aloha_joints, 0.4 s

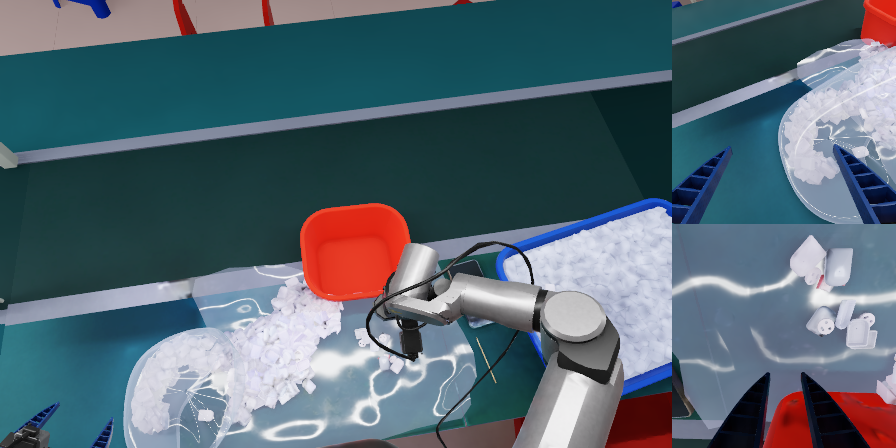R joints -75 -60 85 -98 104 -66 -29, 384 -223 62, 3 -6 -100, 4 100 -6, 30. L joints 31 25 56 -124 -88 -77 -35, 251 418 207, 76 -31 -57, -40 -92 -4, 102. Camera 142 -36 1115, 42 -7 -90, -16 -99 0
[0.537, 0.432, 0.976, -2.163, -1.532, -1.341, -0.605, 1.00, -1.313, -1.051, 1.484, -1.709, 1.814, -1.154, -0.503, 0.29]

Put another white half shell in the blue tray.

[0.537, 0.432, 0.976, -2.163, -1.532, -1.341, -0.605, 1.00, -1.322, -0.901, 1.488, -1.745, 1.843, -1.160, -0.371, 0.30]
